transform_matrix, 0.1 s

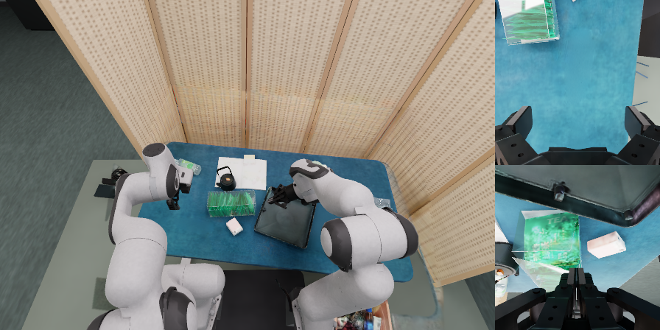R 413 -44 163, -7 71 -70, -100 -9 0, 1. L 319 354 307, 0 -4 -100, -100 -1 0, 85. Camera -133 48 1233, 57 3 -82, 8 -100 2
right matrix: 0.067 -0.996 -0.066 0.413 -0.693 -0.094 0.714 -0.044 -0.718 -0.002 -0.697 0.163; gripper: 0.001
left matrix: 0.011 -1.000 0.000 0.319 -0.999 -0.011 -0.035 0.354 0.035 0.001 -0.999 0.307; gripper: 0.085

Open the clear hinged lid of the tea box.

right matrix: 0.079 -0.993 -0.092 0.427 -0.637 -0.121 0.761 -0.023 -0.767 -0.002 -0.642 0.141; gripper: 0.000
left matrix: -0.001 -1.000 -0.014 0.319 -1.000 0.002 -0.026 0.368 0.026 0.014 -1.000 0.305
